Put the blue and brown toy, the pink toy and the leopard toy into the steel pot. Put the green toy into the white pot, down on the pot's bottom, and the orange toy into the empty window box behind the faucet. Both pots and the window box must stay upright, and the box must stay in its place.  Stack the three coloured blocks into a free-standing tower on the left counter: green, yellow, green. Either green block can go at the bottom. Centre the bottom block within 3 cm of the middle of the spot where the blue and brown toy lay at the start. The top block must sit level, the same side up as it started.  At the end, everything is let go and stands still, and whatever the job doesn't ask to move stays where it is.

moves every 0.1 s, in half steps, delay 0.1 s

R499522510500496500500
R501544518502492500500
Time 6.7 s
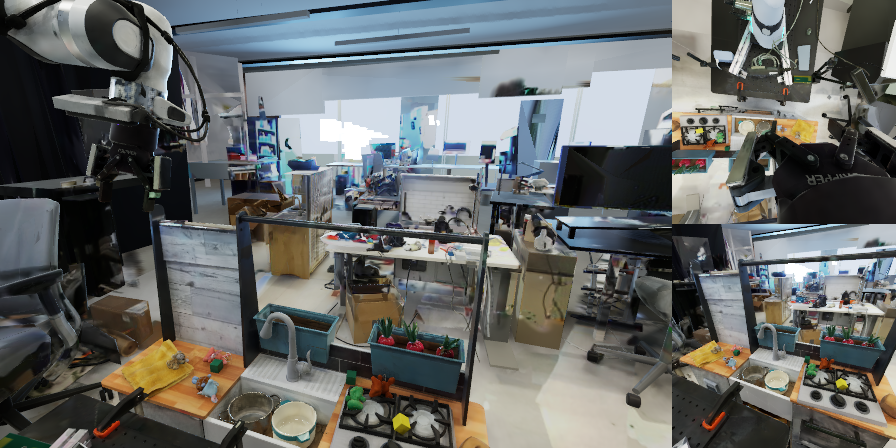C515 R402534395481597484403484519089e391469290

R502588538504482498500
R501626554506472496500
R500652564508460496493
R502666568510452495493
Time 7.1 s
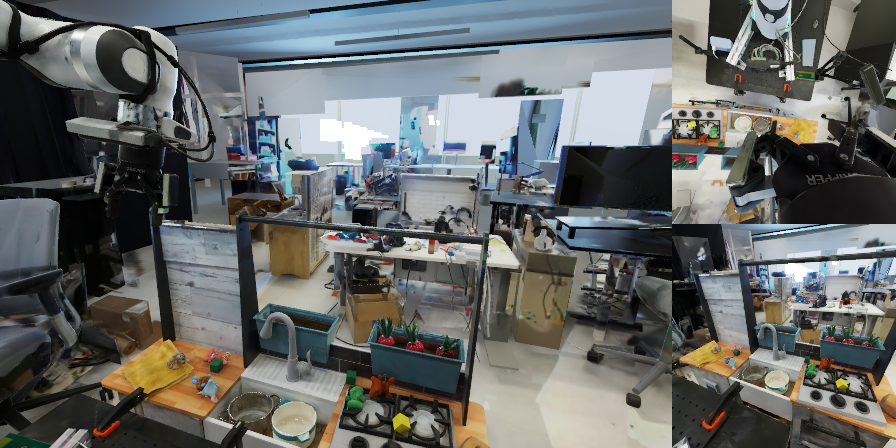C515 R402548402483597485402484508088e392469296

R504668568510446495494
R504666568512442493500
R504662568512438493500
R504662570514434493500
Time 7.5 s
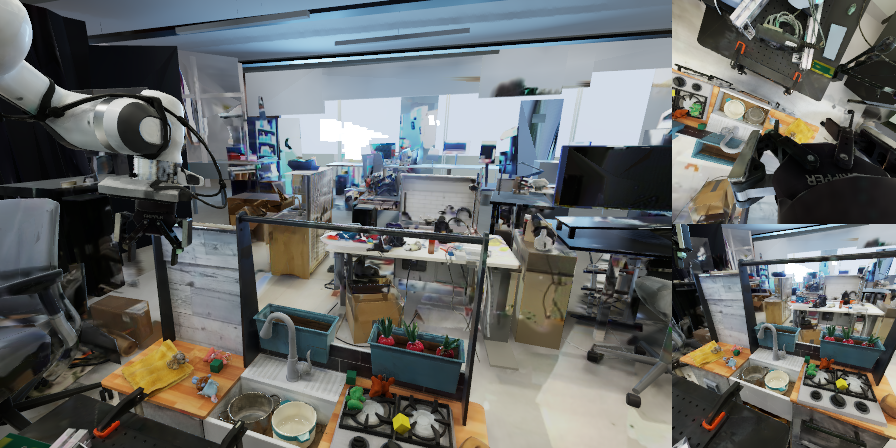C515 R402571411488598487402486484082e394469307

R504660570514434495500
R504662572514434495500
R504662572514436495500
R504662574514438495500
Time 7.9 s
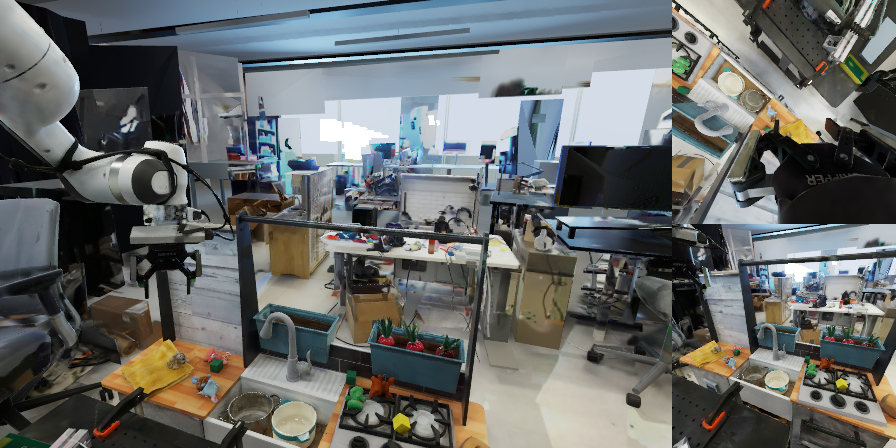C515 R402595421494599491412491453082e396471323

R502664576512442495500
R502664578512446495500
R501662582510452497500
R501662588508458496500
